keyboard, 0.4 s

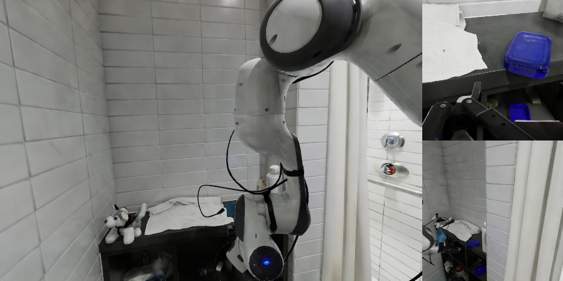R 124 412 638, 6 34 94, 100 0 -7, 85. Camera 721, 0 10 100, 100 3 0

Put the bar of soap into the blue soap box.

> a61 f87 s6 k6 q1 x15
